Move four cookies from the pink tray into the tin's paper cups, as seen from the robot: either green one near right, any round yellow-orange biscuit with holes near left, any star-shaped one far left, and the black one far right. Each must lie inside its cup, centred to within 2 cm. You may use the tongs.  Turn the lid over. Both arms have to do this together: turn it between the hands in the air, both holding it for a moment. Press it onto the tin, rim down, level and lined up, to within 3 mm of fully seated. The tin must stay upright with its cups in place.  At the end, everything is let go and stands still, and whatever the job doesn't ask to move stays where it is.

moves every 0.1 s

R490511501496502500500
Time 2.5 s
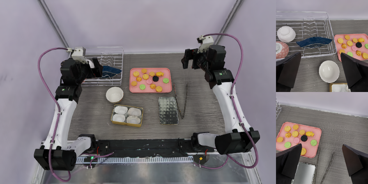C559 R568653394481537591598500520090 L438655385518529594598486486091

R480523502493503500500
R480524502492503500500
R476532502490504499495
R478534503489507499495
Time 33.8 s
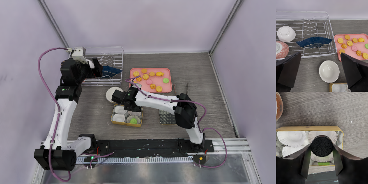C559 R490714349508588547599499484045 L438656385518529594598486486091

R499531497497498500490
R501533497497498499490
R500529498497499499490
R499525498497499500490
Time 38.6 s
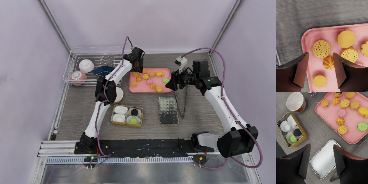C559 R540677370428552547565525572050 L492724429506583556599499490056

R502466499510479510500 L500505497
R505469501510482509500 L500503498
R499473496509485508500 L500503498
R497474495508486507500 L500502499
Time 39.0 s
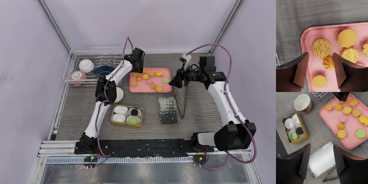C559 R543673372421546540555525580050 L492725428505583556600500490056

R497475496507488507500
R499475499507489506500
R500476499506490506500
R500477498506490506500
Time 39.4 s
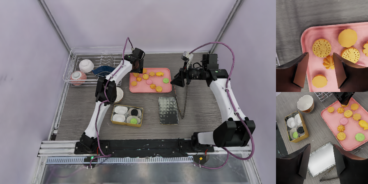C559 R545671372417543537549523584050 L492725428505583556600500490056

R499477497506490506500
R497479496505492506500
R495480496505493505500
R494482495504494505500
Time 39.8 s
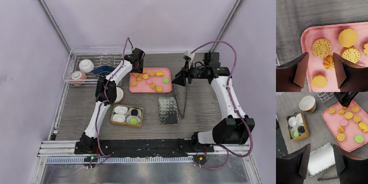C559 R546670372415541534546523586050 L492725428505583555600500490056

R494482496504495505500
R495482497504496505500 L500498501
R495482498503496504500 L500498501
R496484498503497504500 L500498501
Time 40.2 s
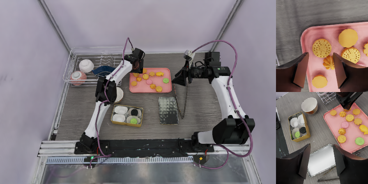C559 R545667372414538533543522588050 L492726428505583555600500490056

R497489499502498503500 L500498501
R498497498 L500498501
L500498501
L500498501
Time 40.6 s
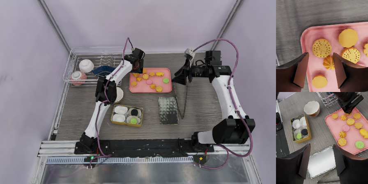C559 R544665372412536532541522589050 L492726428505583555600500490056

L500498501
L500498500
hold
hold
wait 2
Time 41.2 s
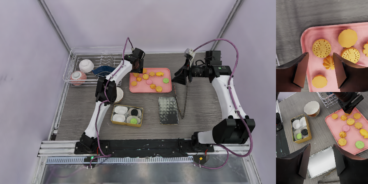C559 R544665372412536532541522589050 L492725428505583555600500490056

hold
R501502500
R500502500
R501502500
